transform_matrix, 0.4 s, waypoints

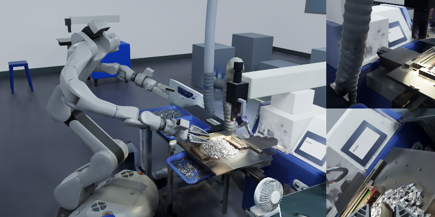R 672 -145 110, 79 49 -38, 12 -72 -69, 24. L 348 261 191, 94 0 -33, 0 -100 -1, 119. Camera 955 -1619 811, -31 89 -34, 94 33 0
right matrix: 0.606 0.117 0.787 0.672 -0.495 -0.719 0.488 -0.145 0.623 -0.685 -0.378 0.110; gripper: 0.024
left matrix: 0.332 0.000 0.943 0.348 -0.008 -1.000 0.003 0.261 0.943 -0.009 -0.332 0.191; gripper: 0.119

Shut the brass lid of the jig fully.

right matrix: 0.619 -0.064 0.783 0.690 -0.641 -0.617 0.456 -0.163 0.454 -0.784 -0.423 0.082; gripper: 0.025
